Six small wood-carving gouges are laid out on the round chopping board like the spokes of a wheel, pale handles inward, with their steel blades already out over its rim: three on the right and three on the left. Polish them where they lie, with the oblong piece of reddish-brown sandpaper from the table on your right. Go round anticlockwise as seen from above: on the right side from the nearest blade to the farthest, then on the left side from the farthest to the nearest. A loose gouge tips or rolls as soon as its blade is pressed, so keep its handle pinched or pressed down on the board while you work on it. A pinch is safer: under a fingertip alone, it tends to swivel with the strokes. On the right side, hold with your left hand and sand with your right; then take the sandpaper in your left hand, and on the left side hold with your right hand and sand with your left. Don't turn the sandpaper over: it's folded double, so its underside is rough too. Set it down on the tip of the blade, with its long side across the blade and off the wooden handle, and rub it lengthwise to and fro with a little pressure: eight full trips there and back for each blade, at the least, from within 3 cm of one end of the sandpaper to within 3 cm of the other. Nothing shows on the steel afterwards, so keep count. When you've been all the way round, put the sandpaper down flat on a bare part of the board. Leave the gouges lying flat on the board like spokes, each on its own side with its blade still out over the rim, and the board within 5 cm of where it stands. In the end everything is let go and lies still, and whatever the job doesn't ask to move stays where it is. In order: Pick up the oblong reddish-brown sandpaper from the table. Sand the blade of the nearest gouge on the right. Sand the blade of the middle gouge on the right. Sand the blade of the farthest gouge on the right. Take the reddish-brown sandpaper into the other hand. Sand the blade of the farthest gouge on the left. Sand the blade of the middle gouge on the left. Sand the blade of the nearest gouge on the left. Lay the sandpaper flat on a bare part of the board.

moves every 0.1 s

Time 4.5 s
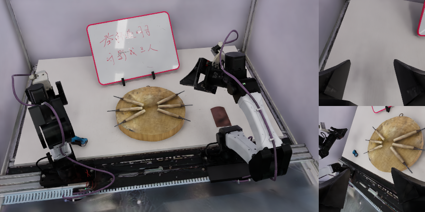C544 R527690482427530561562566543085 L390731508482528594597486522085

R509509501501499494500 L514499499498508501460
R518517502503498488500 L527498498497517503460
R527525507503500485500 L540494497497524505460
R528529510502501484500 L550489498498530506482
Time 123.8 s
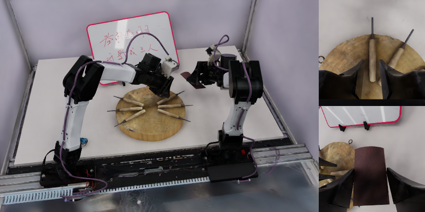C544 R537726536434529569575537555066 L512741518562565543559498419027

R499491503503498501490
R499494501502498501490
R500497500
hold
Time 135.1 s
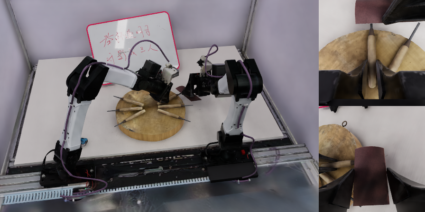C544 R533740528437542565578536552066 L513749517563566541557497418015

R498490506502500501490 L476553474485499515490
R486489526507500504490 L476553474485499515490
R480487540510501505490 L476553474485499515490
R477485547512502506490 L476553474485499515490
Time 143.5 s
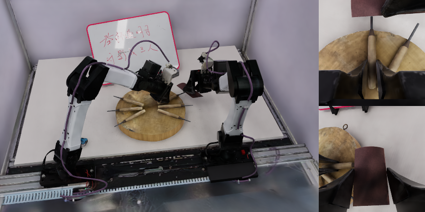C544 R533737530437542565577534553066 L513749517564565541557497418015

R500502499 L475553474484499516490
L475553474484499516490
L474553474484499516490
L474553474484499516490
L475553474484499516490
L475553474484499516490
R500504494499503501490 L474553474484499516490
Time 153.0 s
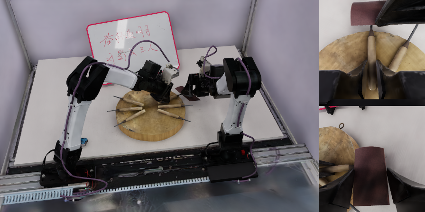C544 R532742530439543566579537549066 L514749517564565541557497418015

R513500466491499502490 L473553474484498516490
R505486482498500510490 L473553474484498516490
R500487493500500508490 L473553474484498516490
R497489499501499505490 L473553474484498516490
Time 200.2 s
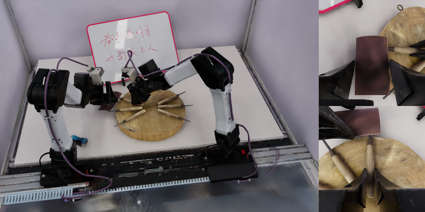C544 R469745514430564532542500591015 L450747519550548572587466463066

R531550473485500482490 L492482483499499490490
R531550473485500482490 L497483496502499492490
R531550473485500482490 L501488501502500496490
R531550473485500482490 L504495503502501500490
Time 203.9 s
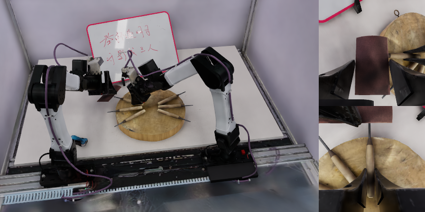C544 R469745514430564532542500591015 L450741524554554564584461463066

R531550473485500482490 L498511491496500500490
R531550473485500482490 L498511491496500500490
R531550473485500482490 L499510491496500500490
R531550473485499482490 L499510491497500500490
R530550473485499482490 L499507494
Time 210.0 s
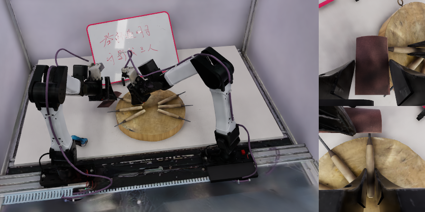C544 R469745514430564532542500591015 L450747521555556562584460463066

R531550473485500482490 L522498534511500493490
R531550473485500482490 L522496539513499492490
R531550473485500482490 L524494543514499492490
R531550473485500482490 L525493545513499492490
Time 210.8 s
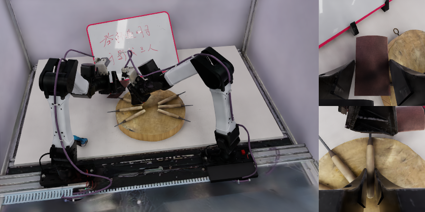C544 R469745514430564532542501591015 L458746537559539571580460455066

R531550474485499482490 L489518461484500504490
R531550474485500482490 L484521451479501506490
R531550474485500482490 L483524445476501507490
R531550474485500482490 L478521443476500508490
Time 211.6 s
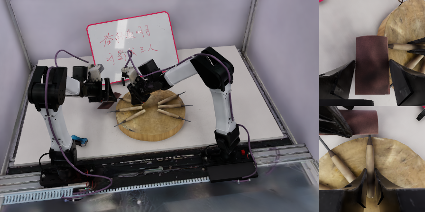C544 R469745514430564532542500591015 L450747519554557561584459464066

R531550473485500482490 L511499514501500498490
R531550473485500482490 L515498527506499495490
R531550473485500482490 L521496537511499493490
R531550473485500482490 L523494540514499492490
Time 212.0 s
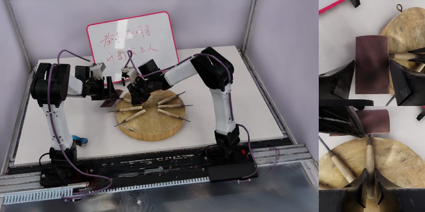C544 R469745514430564532542500591015 L453748525556552565583459461066

R531550473485499482490 L524493544515499492490
R531550473485499482490 L524492545514499493490
R531550473485499482490 L521494537510499494490
R531550474485499482490 L511503511501500497490
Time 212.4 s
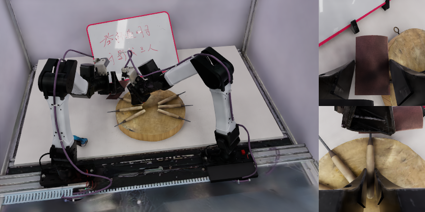C544 R469745514430564532543501591015 L458746537559539571580460455066

R532550474485499482490 L500511485493500500490
R531550474485499482490 L494515474489501502490
R531550474485499482490 L488519461483500504490
R531550474485500482490 L484522451479500506490
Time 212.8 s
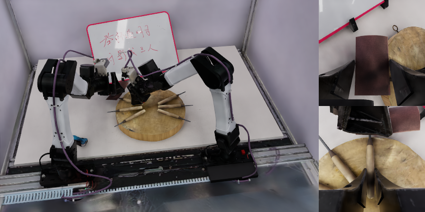C544 R469745514430564532542500591015 L457746534559542570581460456066

R531550473485500482490 L483525445476501507490
R532550474485500482490 L478521442475500508490
R531550474485500482490 L475515443476499508490
R531550473485500482490 L479512450480499507490
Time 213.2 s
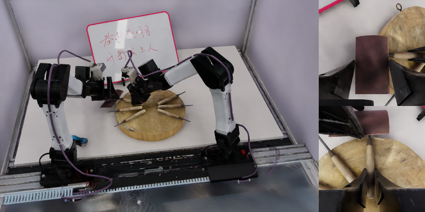C544 R469745514430564532542500591015 L451748522555555563583459462066

R532550473485500482490 L493505476489499503490
R531550473485500482490 L506500503498500499490
R531550473485500482490 L511498515502499498490
R531550473485500482490 L515497529508499495490
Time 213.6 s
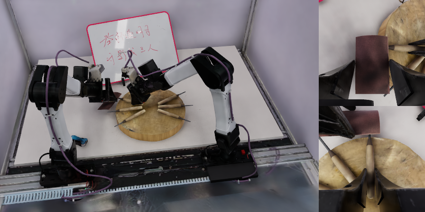C544 R469745514430564532542500591015 L451748520555557561584459463066

R531550473485500482490 L521494538512499493490
R531550473485500482490 L522493541514499492490
R531550473485500482490 L523492545514499492490
R531550473485499482490 L524492546514498492490
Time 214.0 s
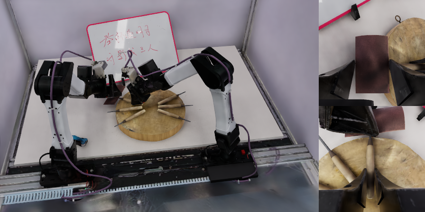C544 R469745514430564532542501591015 L455747532557545568581460458066

R531550473485499482490 L521494538511498494490
R531550473485499482490 L511503511502500497490
R532550474485499482490 L500511485493501500490
R532550474485499482490 L494515474488501502490
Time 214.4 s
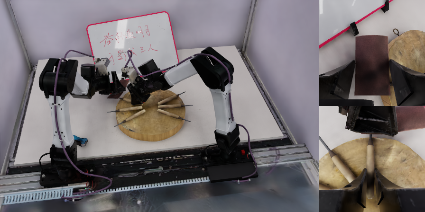C544 R469745514430564532542501591015 L458746537559539571580460455066

R532550474485499482490 L488519461483501504490
R532550474485500482490 L484523450479501506490
R532550474485500482490 L483526444476501507490
R532550473485500482490 L479521442476500508490
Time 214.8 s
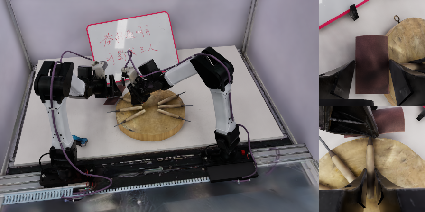C544 R469745514430564532542500591015 L454748528557548567582460459066

R532550473485500482490 L478514444477500508490
R532550473485500482490 L480511451480500506490
R532550473485500482490 L487496469489498498490
R531550473485500482490 L494482486497497489490
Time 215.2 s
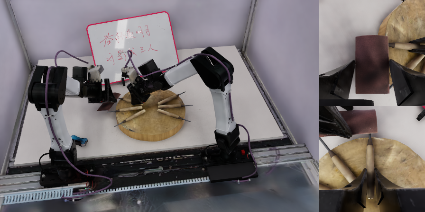C544 R469745514430564532542500591015 L449748518554558561584458465066

R532550473485500482490 L500484497500498491490
R532550473485500482490 L504487503501500494490
R531550473485500482490 L506491508502501499490
R531550473485500482490 L504493510502501501490
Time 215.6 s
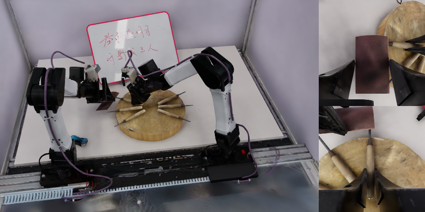C544 R469745514430564532542500591015 L448746517556556562583455466066

R531550473485500482490 L504493512502501502490
R531550473485500482490 L504495512502501503490
R531550473485499482490 L503498510500501504490
R531550473485499482490 L501499508499500504490
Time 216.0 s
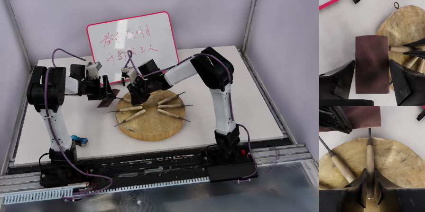C544 R469745514430564532542500591015 L449744520556554562582457463066

R531550473485499482490 L499499507499499504490
R532550473485500482490 L499501505498499503490
R532550473485500482490 L499503502498499502490
R532550473485500482490 L500503502498499502490
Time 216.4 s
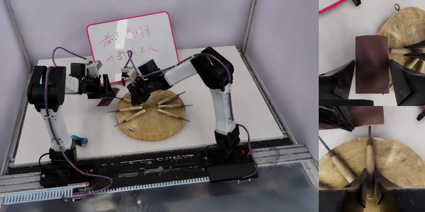C544 R469745514430564532542500591015 L449743521556555563583458463066

R532550473485500482490 L500502502498499502490
R532550473485500482490 L500502502498499502490
R532550473485500482490 L500502502
R532550473485500482490
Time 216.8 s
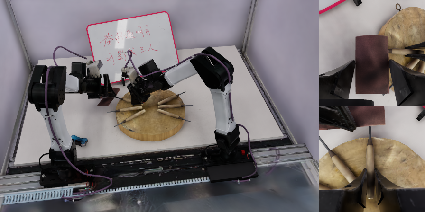C544 R469745514430564532542500591015 L449744522555556562584459464066

R531550473485500482490
R531550473485500482490
R531550473485500482490
R531550473485500482490
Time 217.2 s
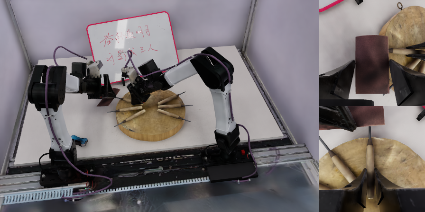C544 R469745514430564532542500591015 L449744521554557562584459465066

R531550473485499482490
R531550473485499482490 L499485507503501499490
R531550473485500482490 L497471512505501498490
R531550473485500482490 L496461517507502497490
R532550473485500482490 L496462514507502496490
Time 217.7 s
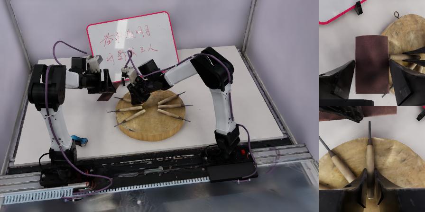C544 R469745514430564532542500591015 L449738526554554564584460463066

R532550473485500482514 L499480503503503498490
R531550473485500482500 L502497493498503501490
R531550473485500482505 L504507488496503502490
R533550476486501482494 L503510488496502503490
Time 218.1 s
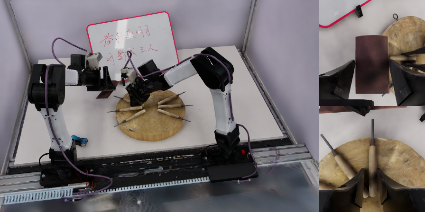C544 R469745513430564531541500591024 L449737526555556563584461462066

R533550477486501482494 L503510490496502503490
R533550476485501482500 L502511491497501503490
R533550476485501482500 L500511491497501503490
R533550476485501482479 L499512492497500502490
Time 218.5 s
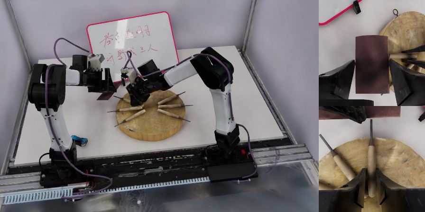C544 R469745513430564532541500591018 L450739525554558561584462461066

R533550476485501482479 L499514491496500502490
R533549476485501482486 L500515490495500503490
R534550475484501482486 L501517488495500503490
R533549475485501482486 L500515489495500502490
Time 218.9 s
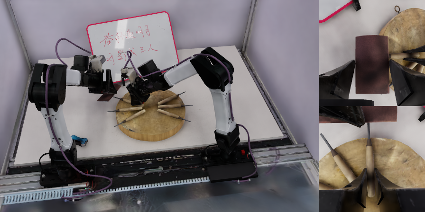C544 R469745513430564532541500591015 L450740524553560560585464461066

R533549475485501482490 L499512491496500501490
R533549476485501482490 L498511491497500501490
R533549475485500482490 L498511492497500501490
R533549475485500482490 L498510492
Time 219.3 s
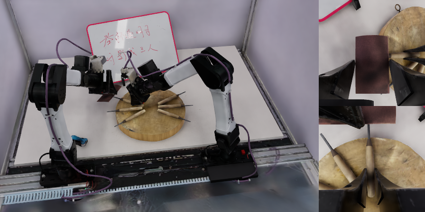C544 R469745513430564532541500591015 L450741523553561559585464461066

R533549475485501482490 L498510492497500500490
R533549476485501482490 L498509493
R533549476485501482490 L499506495
R533549475485501482490 L499502498
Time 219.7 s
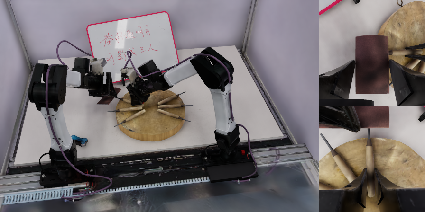C544 R469745513430564532541500591015 L450743522553562558585463462066

R533549475484501482490
R533549475484501482490
R533549475485500482490
R533549476485501482490 L500494498502497498490
R533549476485501482490 L501488496505495497490
R533549476485501482490 L500493496504496497490
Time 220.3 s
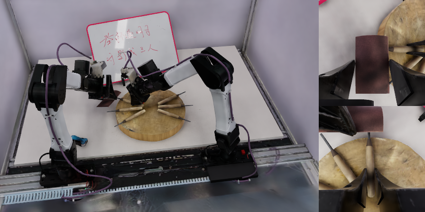C544 R469745513430564532541500591015 L450746519552564557585462464066

R533549475485501482490 L498493502505497497490
R533549475484501482490 L498491505505498498490
R533549475485501482490 L499493502503499498490
R533549475485500482490 L504491508503498498490
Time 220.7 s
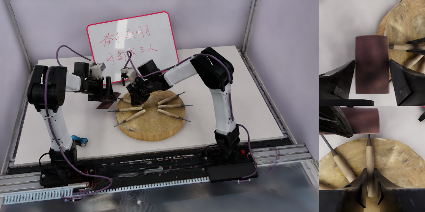C544 R469745513430564532541500591015 L449746518552563558585462464066

R533549475485500482490 L507488517505497498490
R533549475485500482490 L513487531508498496490
R533549476485501482490 L518486545512498495490
R533549476485501482490 L521485549513499494490
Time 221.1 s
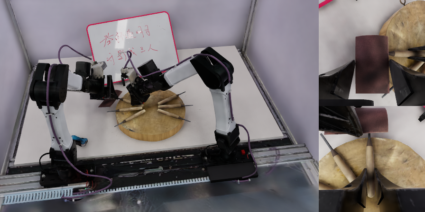C544 R469745513430564532541500591015 L451747523553560560585461464066

R533549476485501482490 L522482552514499494490
R533549476485501482490 L522482553514498495490
R533549476485501482490 L519482547512498495490
R533549475485501482490 L509488520506499497490
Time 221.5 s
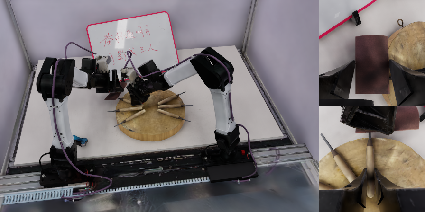C544 R469745513430564532541500591015 L456747535555554564584462461066

R533549475485500482490 L499494493500501499490
R533549475485500482490 L495495484497501500490
R533549476485500482490 L491498471494501501490
R533549476485501482490 L489501460491501502490
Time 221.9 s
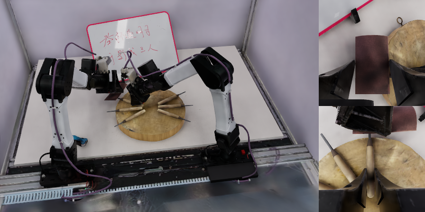C544 R469745513430564532541500591015 L455747532554555563584462461066

R533549476485501482490 L487503456490501502490
R533549476485501482490 L483501454490501503490
R533549476485501482490 L480498455490500503490
R533549476485501482490 L483497461492500502490
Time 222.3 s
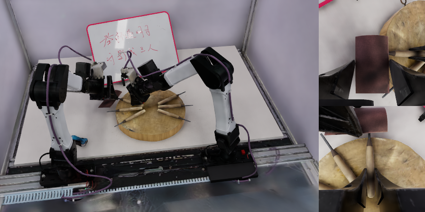C544 R469745513430564532541500591015 L450747520551562559586462466066

R533549476485501482490 L495491486498500500490
R533549475485501482490 L509486512504500498490
R533549475485501482490 L513484522507500497490
R533549475485500482490 L518484536510500496490
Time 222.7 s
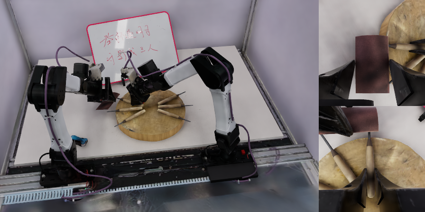C544 R469745513430564532541500591015 L449747518551563558586462467066

R533549475485500482490 L522483545513500495490
R533549475485500482490 L523482549514500494490
R533549475485501482490 L522481552515499494490
R533549476485501482490 L522481553514499494490
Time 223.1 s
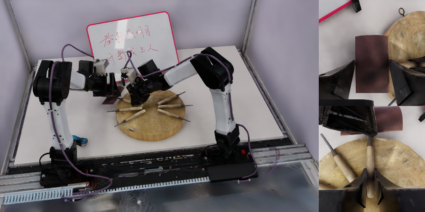C544 R469745513430564532541500591015 L454747529554557562584462463066

R533549476485501482490 L519482547512499495490
R533549475485500482490 L510488521506500497490
R533549475485500482490 L500494493499501499490
R533549476485500482490 L496495484497501500490
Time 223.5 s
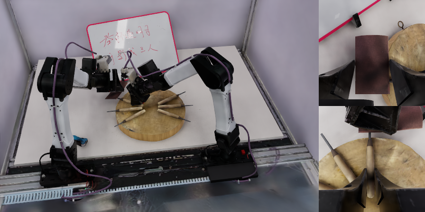C544 R469745513430564532541500591015 L456747535555554564584462461066

R533549476485501482490 L491498470494501501490
R533549476485501482490 L489501460491501502490
R533549476485501482490 L488503456490502502490
R533549476485501482490 L484501454490501503490
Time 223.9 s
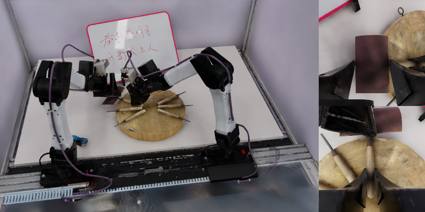C544 R469745513430564532541500591015 L453747526553558561585462463066

R533549476485501482490 L480498455491500503490
R533549476485501482490 L482496461492500502490
R533549475485501482490 L495491487498500500490
R533549475485500482490 L509485513504500498490
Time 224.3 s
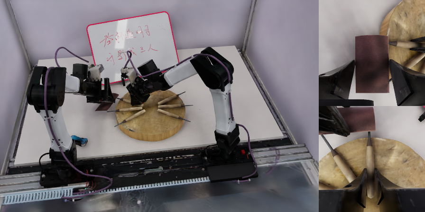C544 R469745513430564532541500591015 L448747516550564558586462467066

R533549475485500482490 L513484523507500497490
R533549475485500482490 L518482537510500496490
R533549475485501482490 L522482546514500494490
R533549476485501482490 L523481549515500494490
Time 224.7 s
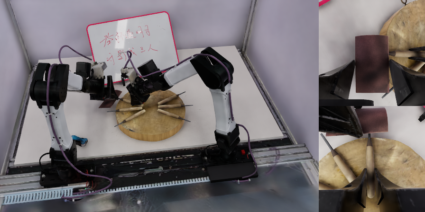C544 R469745513430564532541500591015 L451747523552561560585461465066

R533549476485501482490 L522481552515499494490
R533549475485500482490 L523481553514499495490
R533549476485500482490 L520481547512499495490
R533549476485500482490 L510488520506500497490
